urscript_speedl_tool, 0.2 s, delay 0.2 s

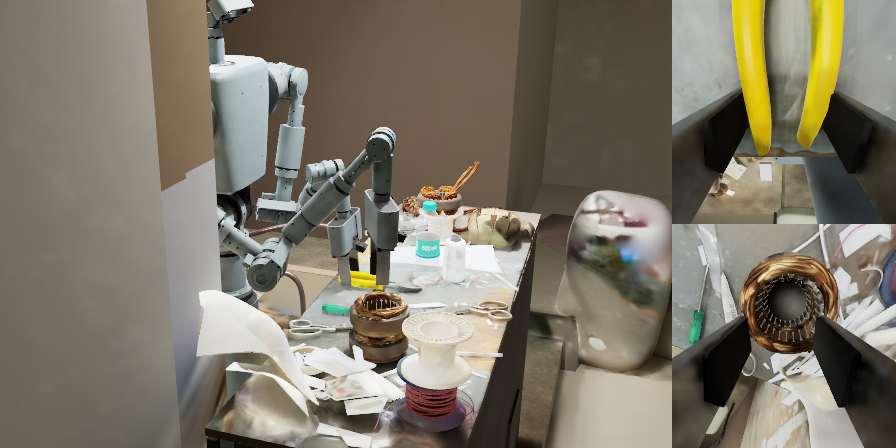R 97 711 1623, -1 100 0, 17 0 -99, 50. L 39 884 1998, 10 99 -3, -35 1 -94, 57. Camera 902, 0 34 94, 100 0 0

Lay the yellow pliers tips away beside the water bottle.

speedl(in_tool([0.000, 0.000, 0.000, 0.00, 0.00, 0.00]), a=5) # right
rq_move(112) # right
speedl(in_tool([-0.001, 0.002, 0.000, 0.00, 0.00, 0.00]), a=5) # left
rq_move(111) # left
